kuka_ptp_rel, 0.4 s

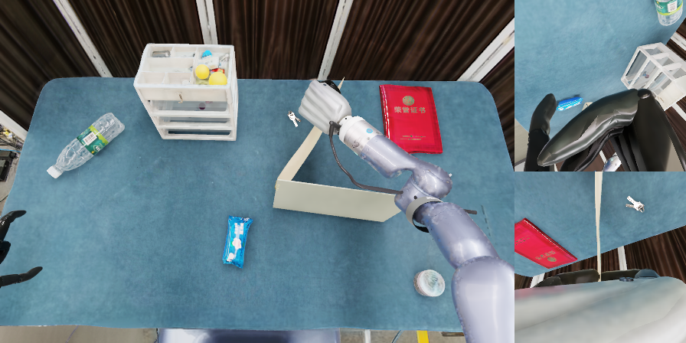R joints 67 -90 9 -31 -112 35 -14, 656 -158 207, 53 -27 -80, 47 88 1, 0, tips 2 96 102, -14 105 134, -18 79 85, -37 77 79, -49 76 65. L joints -3 -66 -5 -94 85 87 6, 314 425 215, 52 -51 -69, 85 21 49, 102, tips 18 68 139, 24 157 142, 28 79 84, 40 79 69, 58 77 63. Camera 236 -16 862, 36 1 -93, 5 -100 0

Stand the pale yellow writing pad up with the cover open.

R: PTP_REL {A1 0.08, A2 -0.21, A3 -0.30, A4 0.56, A5 -0.25, A6 0.24, A7 0.59}
R: GRIP(41.7)
R: SET_thumb({thumb_x -2.7, thumb_y -3.1, thumb_z 11.9})
R: SET_index({index_x -0.7, index_y 16.7, index_z 6.7})
